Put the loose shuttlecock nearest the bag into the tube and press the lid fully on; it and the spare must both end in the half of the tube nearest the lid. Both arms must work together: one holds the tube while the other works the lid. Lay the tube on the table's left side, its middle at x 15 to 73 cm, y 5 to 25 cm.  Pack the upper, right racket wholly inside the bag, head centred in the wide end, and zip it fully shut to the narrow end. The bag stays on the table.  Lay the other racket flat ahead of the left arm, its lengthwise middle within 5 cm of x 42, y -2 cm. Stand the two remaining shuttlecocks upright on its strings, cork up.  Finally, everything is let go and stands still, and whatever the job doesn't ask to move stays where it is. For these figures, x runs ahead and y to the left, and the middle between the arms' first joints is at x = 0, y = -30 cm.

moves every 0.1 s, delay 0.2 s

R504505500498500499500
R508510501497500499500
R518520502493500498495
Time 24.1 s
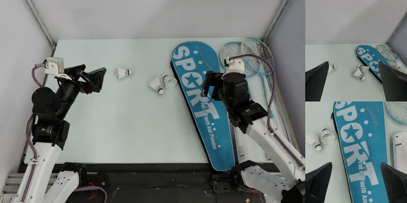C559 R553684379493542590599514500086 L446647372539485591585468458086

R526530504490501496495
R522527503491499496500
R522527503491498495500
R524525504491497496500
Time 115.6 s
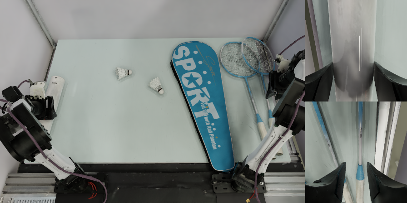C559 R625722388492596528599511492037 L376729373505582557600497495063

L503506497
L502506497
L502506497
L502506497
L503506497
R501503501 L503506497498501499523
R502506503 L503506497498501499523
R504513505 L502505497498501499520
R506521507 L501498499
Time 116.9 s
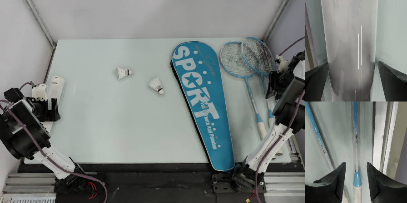C559 R627726390492595529599510492037 L376733372507584554600495495085

R499520500 L509449487
R498516498 L508445490500502501500
R498512498 L506449503499507503500
R497509497 L506454514498512505500
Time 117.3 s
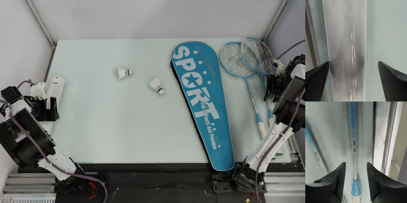C559 R627732390492595529599510491037 L379724369506583555600496495085

R498506498 L511464523496517507500
R498505498 L518473530494522508500
R498503499 L523483532492525509500
R499502499 L525487530492525510500
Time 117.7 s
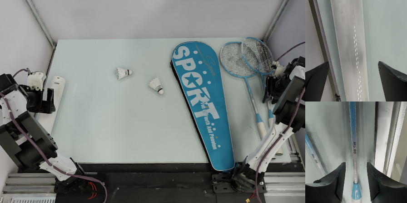C559 R626734390492595529599511491037 L380711374507584554599502484085

R499502499500498500464 L528486528493525511500
R499501499500498500464 L529484528494525512500
R499501499500499500476 L531485528495525512500
R499501499499500500494 L532486527495525512500
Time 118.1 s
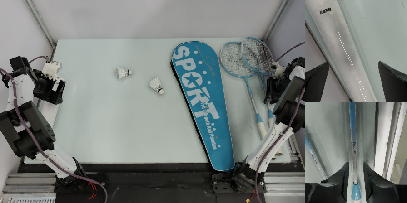C559 R626734390492595529599511492015 L388709385513588545591508458085

R499501499499500500494 L521489516496518509500
R499501499499500500494 L522489515496517509494
L525489516496518510494
L521489515497515508495
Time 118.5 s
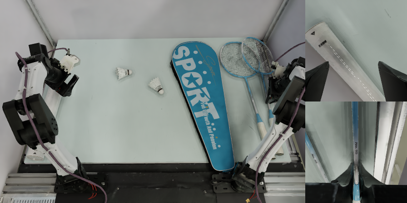C559 R626734390492595529599511493007 L398707393514591538577515437084

L529490517498518508478
L530491515497519509479
L523490513498515508485
L529491515499517509481
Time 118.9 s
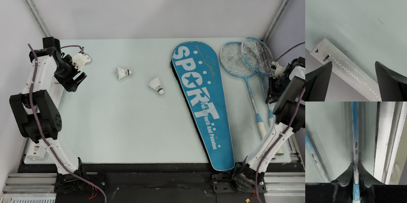C559 R626734390492595529599511493007 L406706398513593533564518425067

L532492514498519509482
L526491512498516508487
L532491513499518508500
L533493511498518509500
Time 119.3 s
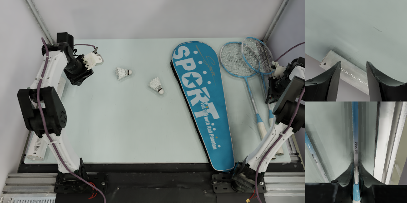C559 R626734390492595529599511493007 L415706403511595530548521415042

L528493508499515508500
L534493509499517508500
L535494508499518509500
L529493507499516508500
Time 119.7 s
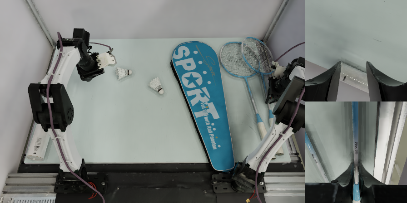C559 R626734390492595529599511493007 L426706407509596527530523408042

L535494507499518508500
L536496505499518509500
L531495504499516508500
L536496503500517509500
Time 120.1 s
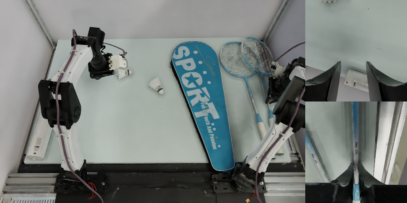C559 R626734390492595529599511493007 L436706410507597525512524404042

L537496501499518509500
L533495501500516508500
L537497500500518508500
L538498498500518509500
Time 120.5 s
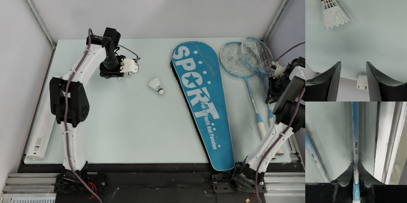C559 R626734390492595529599511493007 L448708411504597523493523403042

L533497498500516509500
L537498497500517509500
L537498494500518509500
L534498494501517508500
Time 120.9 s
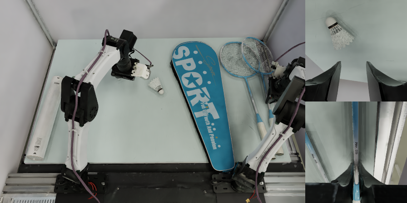C559 R626734390492595529599511493007 L460709411502597523474522406042

L537499492501518509500
L538499491501518509500
L535498493501516509500
L537500490501517509500
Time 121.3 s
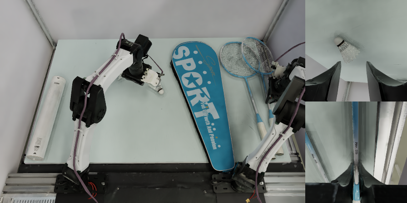C559 R626734390492595529599511493007 L472711409499597523456520412042

L537500488501518509500
L534500487501517509500
L536500486501517509500
L535501485502517509500
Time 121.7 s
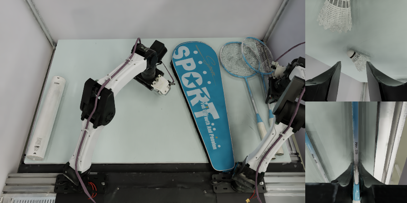C559 R626734390492595529599511493007 L485714407497597524440518422042

L532501486502516509500
L520498489501511507500
L516500494501508505500
L512501497501506504500
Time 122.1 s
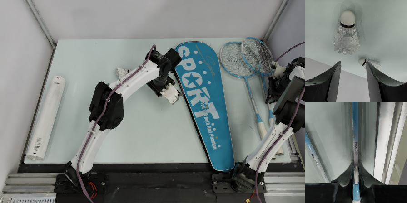C559 R626734390492595529599511493007 L497716402495596526427514433042

L512503497501506504500
L511503498502505504500
L513502497502505503500
L509500497502504502500
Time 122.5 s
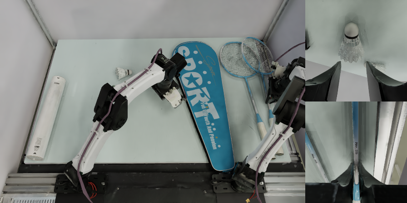C559 R626734390492595529599511493007 L500719401493596526422511438042

L506499498502503501500
L502500498
L499504496
L498503494
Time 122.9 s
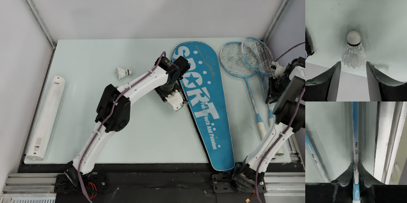C559 R626734390492595529599511493007 L503721400493596527420510441042

L500496496
L502488498
L502485499
L501485498
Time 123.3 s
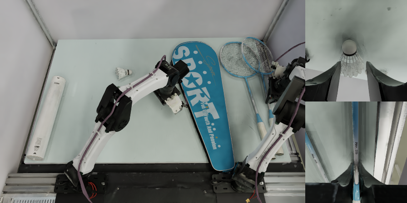C559 R626734390492595529599511493007 L502726399491596525420508441042

L500486498
L500486497
L499487498
L499488499
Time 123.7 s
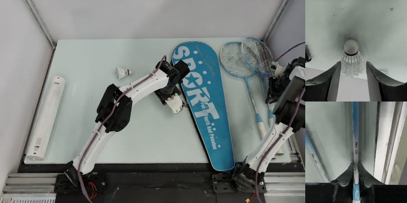C559 R626734390492595529599511493007 L503726399491596526419509441042

L499492500
L498498500
L498502499
L499503499
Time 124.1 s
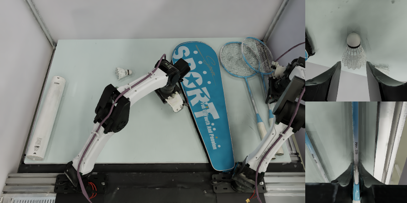C559 R626734390492595529599511493007 L503722399493595529419512442042

L499503500
L499503500
L500503500
L500502500
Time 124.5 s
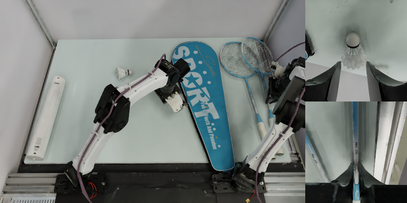C559 R626734390492595529599511493007 L503722399492596529419511442042

L500502500
L500502500
L500502501
R499497499 L501506502
R498495498 L503509505
R497487497501500499494 L505517509
R496480496 L508525513
R497471496502500496494 L508533514
R497464495502500494494 L507535513
R498463497503500494494 L506526511
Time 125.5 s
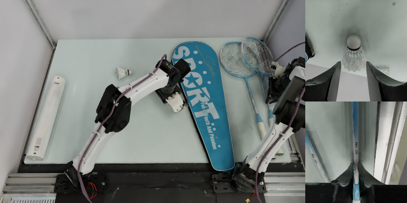C559 R626734389491595529599511493007 L504724400492596528419510442042

R499461501504499492494 L505520510
R500462505506499491494 L504518510
R501461508507498490494 L503519509
R502461509508498490494 L501521508
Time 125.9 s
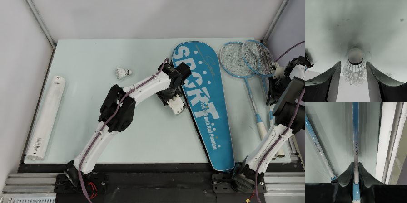C559 R625731386493597523599509491007 L505730401491596527419509443042

R503464510509498491494 L499521506
R503466512509498492494 L497522504
R502466513509498492494 L496523503
R501466514509498492494 L495523502
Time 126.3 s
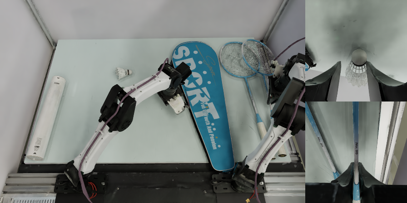C559 R624727385497597522599505491007 L506731402493595529419511443042

R501466516510497492494 L495520502
R502466518510498493494 L495517501
R503467518511498493494 L495515502
R504468518511498494494 L497511502
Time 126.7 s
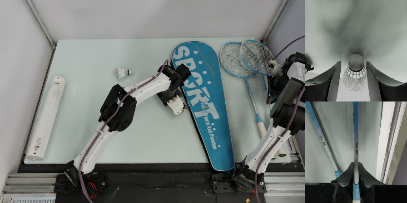C559 R623727385498598521600504492007 L505734402492596528419510443042

R505470516511498494494 L499507504
R505470516511498494494 L499506504
R505470516511498494494 L499506504500499500473
R505470516511498494494 L498506504500499500473
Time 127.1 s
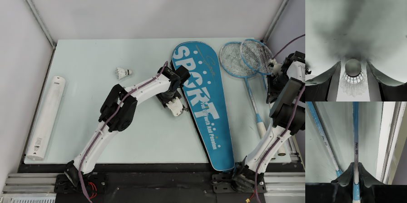C559 R622726385499598521600503492007 L505735401491596528418509443041

R505472516510498494494 L498506503500499500481
R504477514509498495494 L499506503500499500492
R504488510506498497494 L500506501500500500492
R503499504502499498494 L500506499499500501492
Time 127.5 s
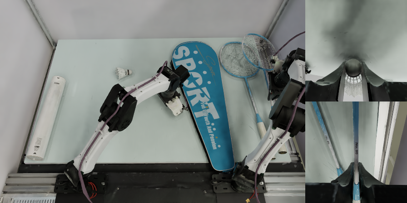C559 R623720387502596526600501492007 L504735402492596528419510442023

R502505501 L500506499
R501506500 L499505498
R500506499 L499505498
R500506499 L499505498
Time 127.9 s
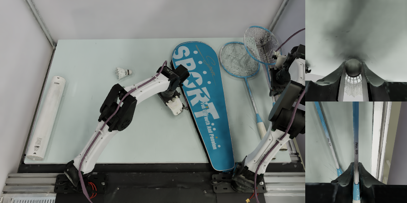C559 R624717389504595531600498493007 L504736403492595529419511442023

R499506498 L500505498
R499506498 L500505499
R499506498 L500504498
R499506498 L500504498
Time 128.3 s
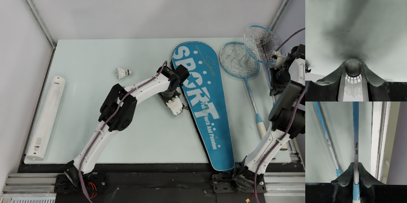C559 R624717390504595531600498493007 L504736403492595530419511442023

R499506498 L500504497
R499505498 L500504497
R499504498 L500504497
R499503498 L500503497
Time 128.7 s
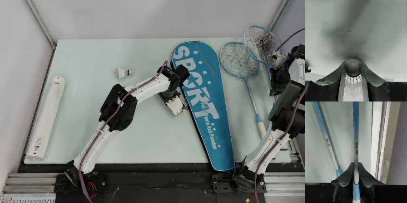C559 R624718390504595531600498493007 L504736404491595530419511442023

R499501499 L500503497
L500503498
L500503498
L500503498
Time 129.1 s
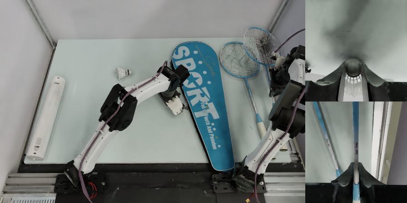C559 R624719389504595530600498493007 L504736404491595530419511442023

L498498496
L497494494
L495482491
L492471488
R498500499 L492462492499497497490
R497500499 L491453496499494494490
R488499496 L494449509500489488490
R478499492500500499494 L499443521502485482490
R467497487 L499442531505482479490
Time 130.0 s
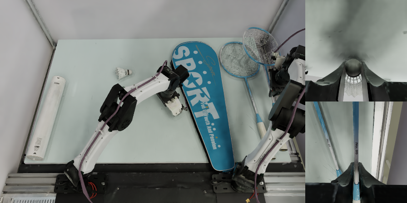C559 R623719389504595530600498494007 L503735401490596525419507441023

R461489485502501497494 L496451533506481480490
R466481489505502495494 L494465524504483484490
R467480490506503495494 L495470521503484484490
R467485488506504495494 L497467522504485483490
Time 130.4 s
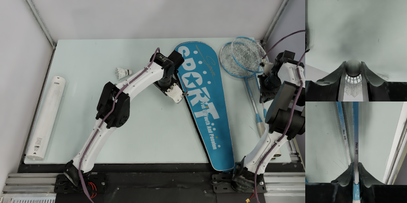C559 R612723384502597524600499498007 L502725409502597525431519430023

R466490485504504496494 L498461526506485482490
R464491484504504496494 L496457529507484481490
R464490485504505496494 L496457530507484481490
R465490485504505496494 L495459529507485482490
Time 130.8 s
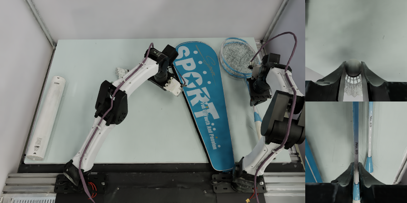C559 R600721379505597525600495500007 L499724413508597522443523421023

R464491484504506497494 L494459529507485481490
R465492483504506497494 L492459529507485481490
R466493482504506497494 L492457530507485481490
R465493482503506497494 L492454533509485480490
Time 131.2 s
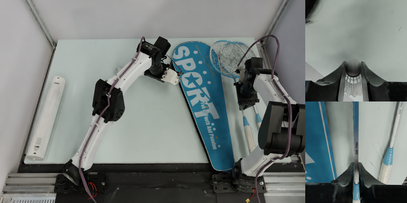C559 R587720373507597525600492502007 L495722419517596523458529414023

R465493482503506496494 L491453534510485479490
R466494481502506497494 L489456530509486480490
R466495477501507497494 L489454531509486479490
R466497472499508497494 L490449532510486479490
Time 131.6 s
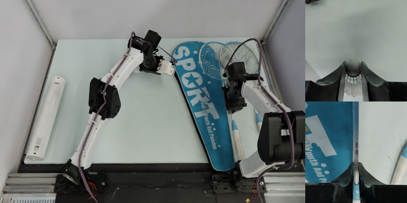C559 R574719369509596528599489504007 L490719425525593526474532409023

R468500468496509497494 L492446531511486479490
R468501465495509497494 L492443533512486478490
R471500466495509496494 L492441534513487478490
R472499471497508495494 L491440534513487478490
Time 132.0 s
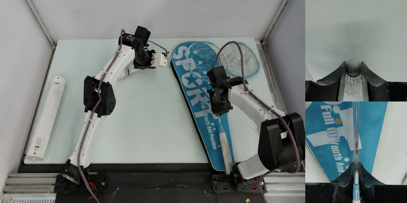C559 R562718366510594531599488505007 L485719430532591527488533406023

R471498475498508495494 L488438534513487478490
R470497478499508495494 L487437534513487477490
R470495482500508495494 L488436533514488478490
R468493484501508496494 L487434534514488477490
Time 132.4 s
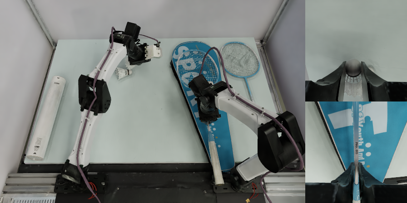C559 R548720356513596526599485505007 L479717437542585533507533406023

R468493484501508496494 L486433533514488477490
R470493484501508495494 L487433531514489478490
R469494483501507495494 L485431532514489478490
R469493483501507495494 L483429532515490478490
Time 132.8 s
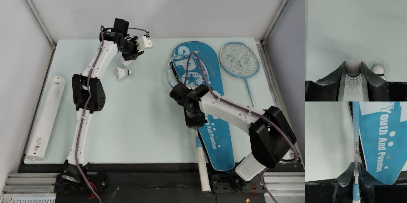C559 R536719351516595526598482505007 L473714444550577540524532408023

R482493488501507495494 L489433526515493482490
R485493489501507495494 L490433526515493483490
R483493489501506495494 L485433525515493482490
R474493485501505494494 L478432526515492480490
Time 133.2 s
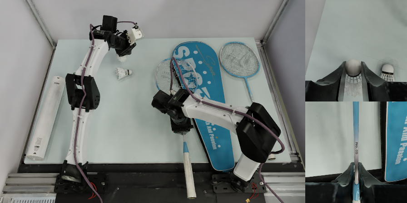C559 R523719346517595525598481505007 L466710449556569546538528412023

R470493483501504495494 L475432526516492480490
R470498484501504495494 L466431526516491479490
R487497491501506495494 L477431519515493483490
R499497496501506495494 L491426514517496488490
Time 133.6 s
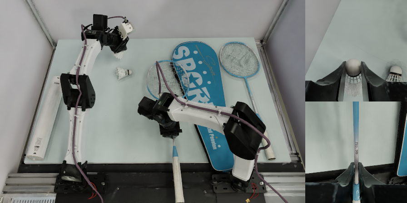C559 R512719341518595525598480505007 L460708454561561551548523415023

R508495499501505495494 L502424510518499492490
R510492501501504496494 L508428506517501495490
R509493502501504496494 L508428505516501496490
R508493502501503497494 L507428505516501497490
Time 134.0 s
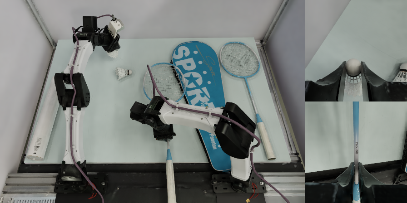C559 R508720339520595525597478503007 L452708457563555555556518419023

R494498498501503497494 L493423509517498492490
R493500497501501497494 L491426509516498492490
R485504496 L483434510514496491490
R482511493499500498494 L470451508510496488490
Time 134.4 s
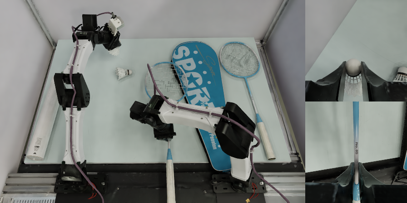C559 R508719339523594525597476501007 L454702458565550557556519419023

R477517493 L455465507507494486490
R475521493 L447471505506494484490
R482519493499500501494 L444471500506494484490
R487514494 L449465497508496484490
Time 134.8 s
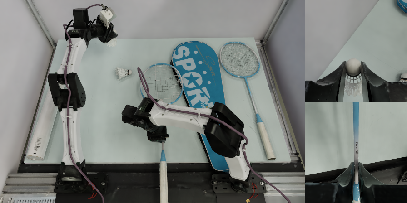C559 R503722338525594525597474501007 L448692460568538562560518422023

R489509496499501503494 L454462494509498485490
R491507497499501503494 L469462495509499489490
R494506496 L468466493509499490490
R496504496499500503494 L469471491507500491490
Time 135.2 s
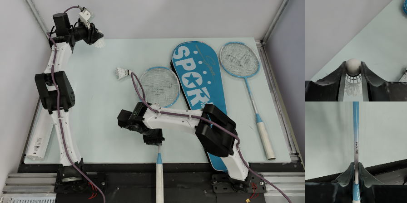C559 R500726337526593525596473500007 L432691460570526567567509426023

R496502496499499503494 L466475489506500492490
R498502496498499503494 L469476490506500493490
R499502495 L475479492505499496490
R499502495 L480483494505498497490
